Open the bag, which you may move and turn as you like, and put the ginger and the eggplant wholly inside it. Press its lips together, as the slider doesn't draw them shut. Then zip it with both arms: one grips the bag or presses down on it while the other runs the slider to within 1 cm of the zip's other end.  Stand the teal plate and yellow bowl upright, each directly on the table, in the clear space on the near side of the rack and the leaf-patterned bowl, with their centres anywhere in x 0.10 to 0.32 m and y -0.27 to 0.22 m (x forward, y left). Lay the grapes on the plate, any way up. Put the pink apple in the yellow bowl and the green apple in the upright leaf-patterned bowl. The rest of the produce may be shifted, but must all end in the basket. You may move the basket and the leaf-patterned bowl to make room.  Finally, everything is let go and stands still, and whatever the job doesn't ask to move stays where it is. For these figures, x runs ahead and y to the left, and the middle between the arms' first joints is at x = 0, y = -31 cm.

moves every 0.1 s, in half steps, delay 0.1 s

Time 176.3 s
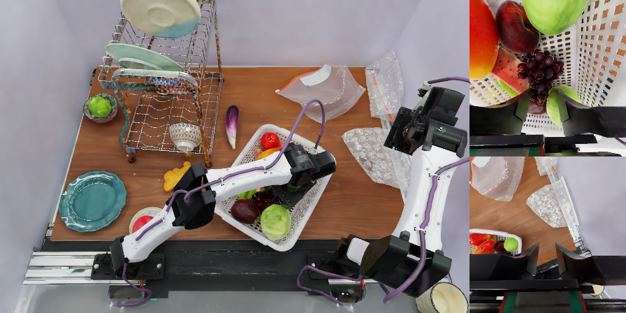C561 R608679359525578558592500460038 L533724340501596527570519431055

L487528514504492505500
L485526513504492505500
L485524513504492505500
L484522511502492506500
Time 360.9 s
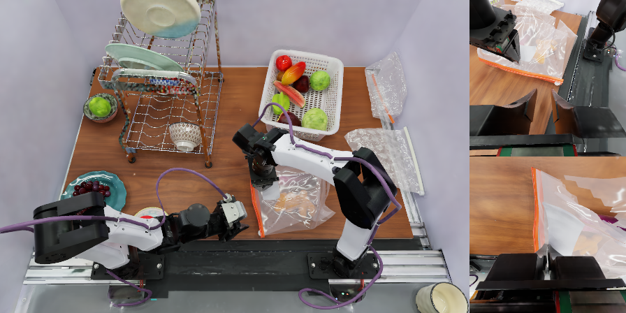C561 R521729348499599516599499513000 L510723321587533536538500407030

R504536493
R505538490497506497500
R507536490495504497500
R509534487494504495500
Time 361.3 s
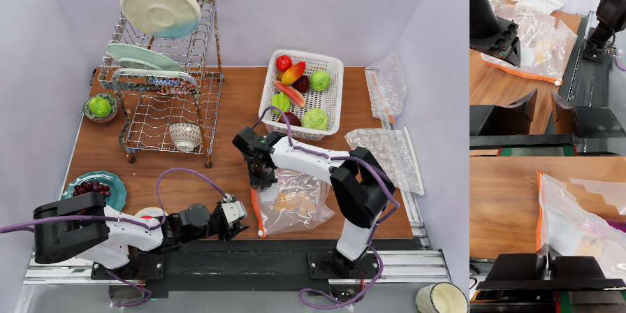C561 R520732349498599517599500513000 L510723321587533536538500407030

R511534486494504495500
R511534486495504497500
R510530485495504497500
R510528485494504495500
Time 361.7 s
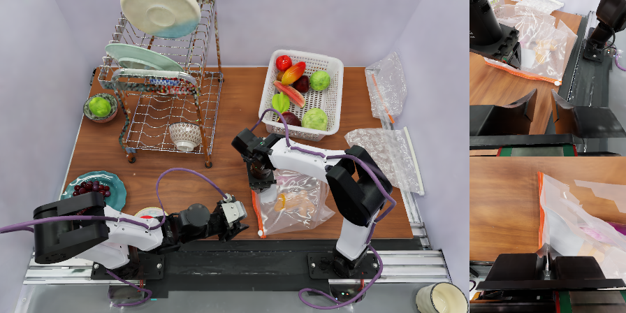C561 R520734349497598517599500513000 L510723321587533536538500407030

R512526484494504495500
R512524484494504495500
R514522483494504495500
R514520483494504495500
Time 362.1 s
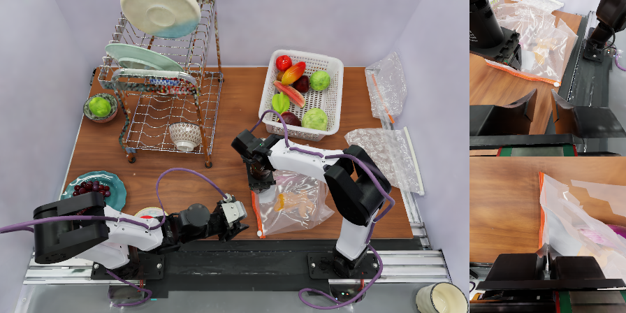C561 R520735349497598517599501513000 L510723321587533536538500407030

R514520483494504495500
R514520483494504495500
R514518483494504495500
R514516483494504495500
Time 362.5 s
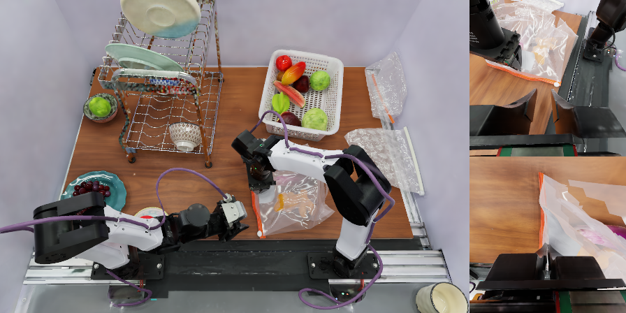C561 R520736349497598517599501512000 L510723321587533536538500407030

R511510486494502495500
R511508488494502495500
R511508488494500495500
R510508491494500495500
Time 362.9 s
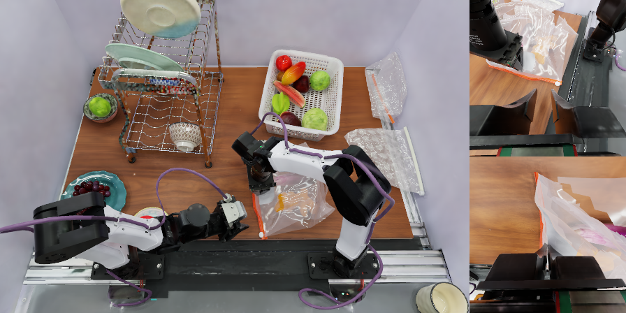C561 R520737348497599517599501511000 L510723321587533536538500407030

R510506491496498495500
R508506491
R508506493
R508506493
R508504493
R508504493
R508504493
R508504493
R508504493
R508504493
R508504493
R508504493
R509480495
R509456495
R511434495
R510412497
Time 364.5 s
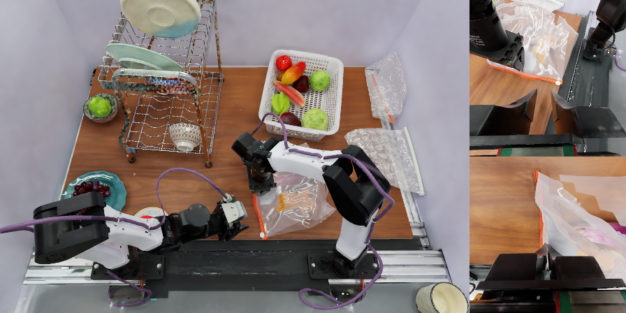C561 R521737347500599515599498511000 L510723321587533536538500407030

R515392514506500505514
R521378529512500513512
R540384536515500516532
R555394540516502518521
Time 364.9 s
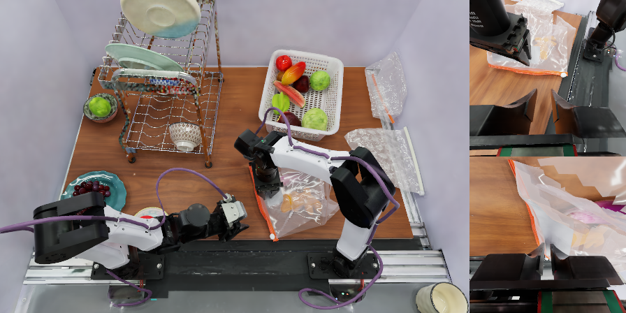C561 R529728344506599509599493512018 L510723321587533536538500407030

R551412537515500516516
R553428532515496516521
R560442526513494515520
R551452525513494515514
